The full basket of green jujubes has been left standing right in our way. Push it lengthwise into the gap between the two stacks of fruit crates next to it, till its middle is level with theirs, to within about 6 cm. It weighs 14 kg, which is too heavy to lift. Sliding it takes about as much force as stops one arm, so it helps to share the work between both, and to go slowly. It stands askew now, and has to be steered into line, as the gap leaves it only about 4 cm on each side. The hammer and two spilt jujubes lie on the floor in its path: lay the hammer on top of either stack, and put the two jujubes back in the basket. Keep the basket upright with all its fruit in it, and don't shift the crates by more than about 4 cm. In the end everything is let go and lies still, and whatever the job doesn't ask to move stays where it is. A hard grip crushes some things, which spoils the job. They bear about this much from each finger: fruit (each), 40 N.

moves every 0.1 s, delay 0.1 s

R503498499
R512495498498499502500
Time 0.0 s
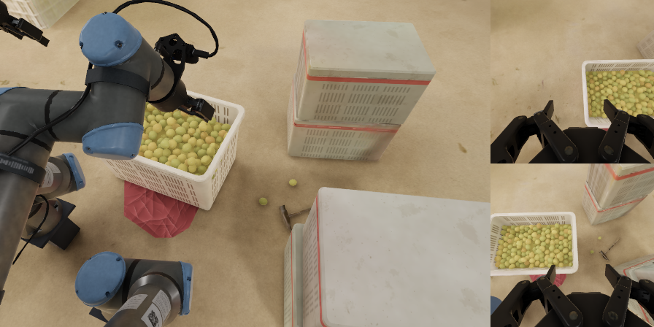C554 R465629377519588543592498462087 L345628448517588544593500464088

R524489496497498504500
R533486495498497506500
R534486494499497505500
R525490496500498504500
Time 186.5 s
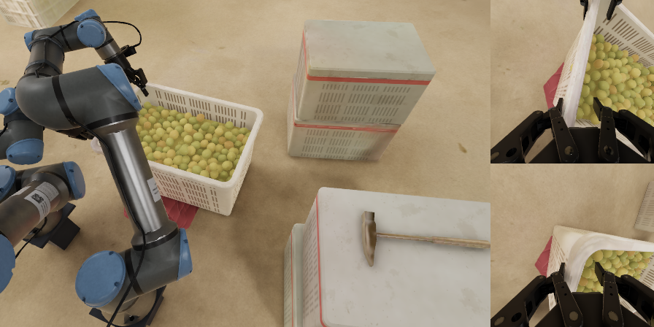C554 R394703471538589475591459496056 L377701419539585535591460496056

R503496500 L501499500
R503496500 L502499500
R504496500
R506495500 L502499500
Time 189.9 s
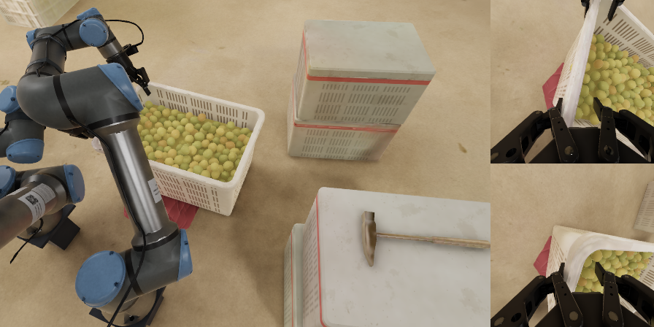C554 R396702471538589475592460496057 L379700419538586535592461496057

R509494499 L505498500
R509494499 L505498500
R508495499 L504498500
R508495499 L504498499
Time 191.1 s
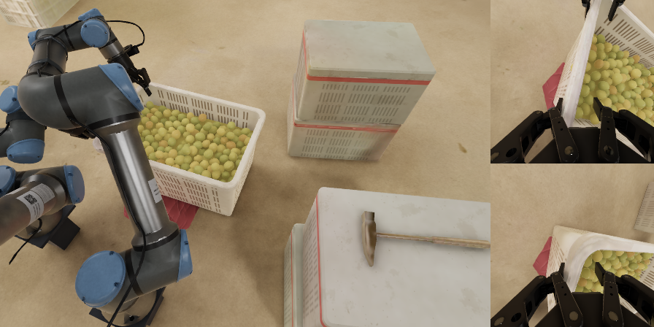C554 R397703471538589475592460496056 L379701419538586534592461497056

R496498499 L497497499
R490499498 L498496499
R491499498 L497498500
R495499499
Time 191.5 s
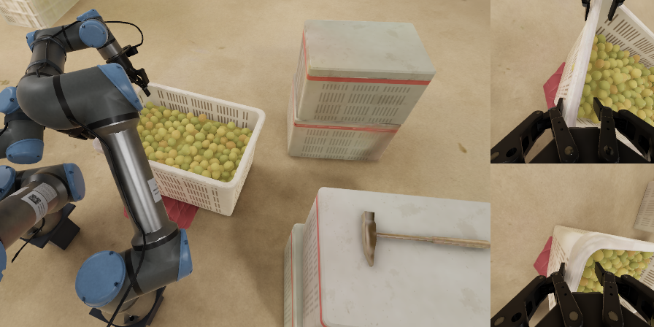C554 R396703471538589475591459496056 L378701419538586535592460497056

hold
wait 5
R501498501 L500501501
R503497501 L501502501501500499500
R505497502 L502502501
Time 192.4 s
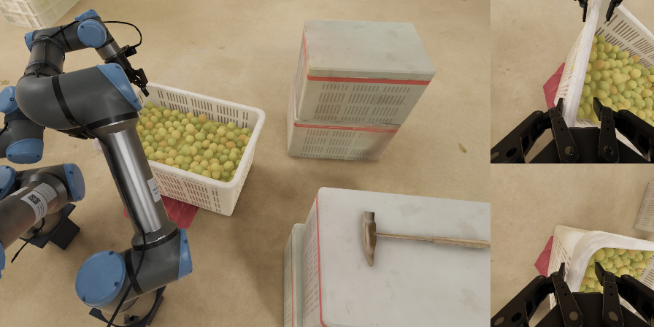C554 R395703470538589475591459496056 L378701419538586535592460496056

R506497502 L502503501
R505497502 L502502501
R505499500 L502501500
R505500500 L502500499
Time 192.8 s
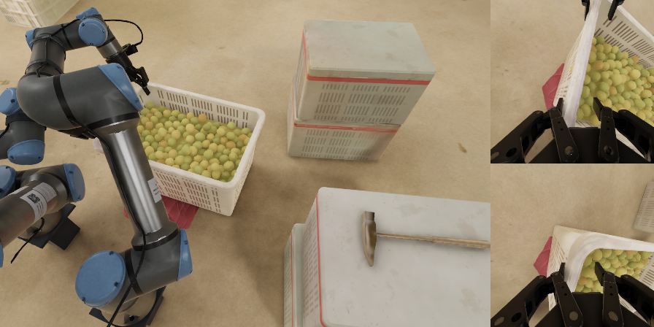C554 R396702471538589475591460496056 L378701420539585536591460496056

R505499500
R506499499 L501499500
R507498499 L502499500
R507498499 L502499500
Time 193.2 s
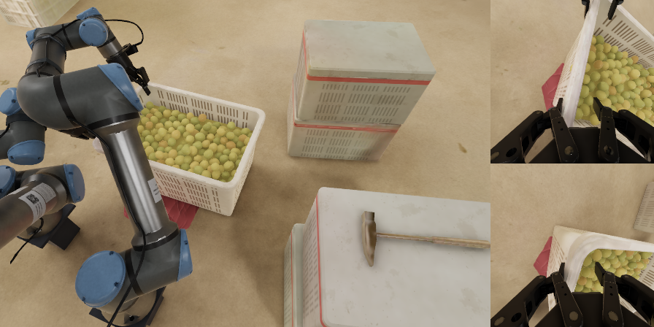C554 R396702471538589476592460496056 L379701420539585536592460496056

R507497499 L502498500
R508497499 L503498499
R508496499 L503497499
R508496499 L503497500
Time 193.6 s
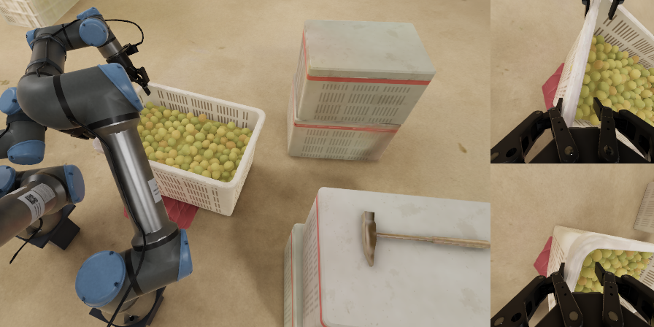C554 R396702471538589476592460496056 L379701420538585535592460497057

R509496499 L503497500
R509495499 L503497500
R509495499 L503496500
R509495499 L504496500
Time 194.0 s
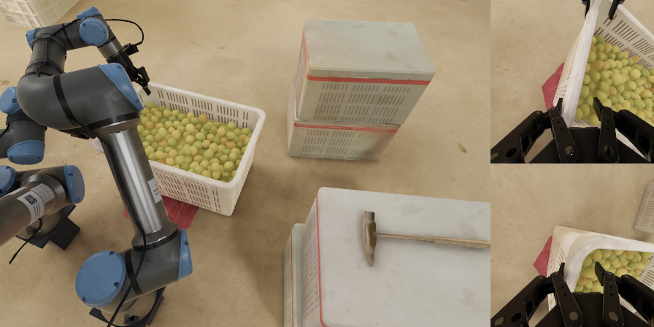C554 R397702471538589476592460496056 L379701419538585535592460497057

R509495499 L504496500
R509496499 L503497500
R509496499 L503497500
R509497499 L503498500
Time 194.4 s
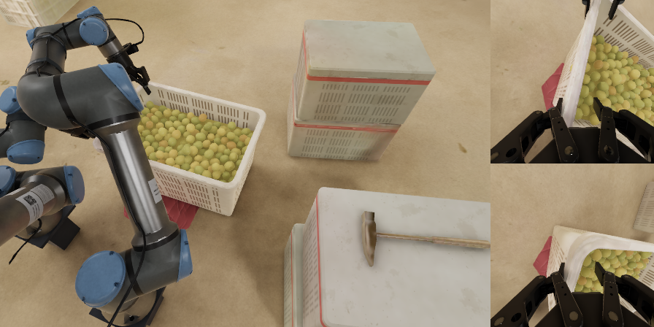C554 R397701471538589476592460496056 L380700419538585535592460497057

R509497500 L503498500
R509497500 L503498500
R509497499 L504498500
R509497499 L503498500
R509497499 L504499500
